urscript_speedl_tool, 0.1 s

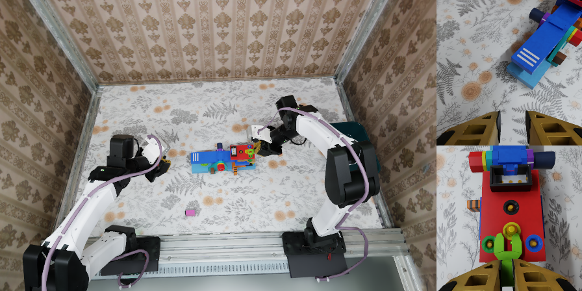R 117 822 448, -61 79 -3, -3 1 100, 9. L -199 789 393, 54 67 51, 69 0 -72, 21. Camera 939, -2 87 49, 100 2 0

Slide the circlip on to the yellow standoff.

speedl(in_tool([0.002, -0.001, 0.008, 0.00, 0.00, 0.00]), a=5) # right
rq_move(255) # right
speedl(in_tool([0.000, 0.000, 0.000, 0.00, 0.00, 0.00]), a=5) # left
rq_move(200) # left
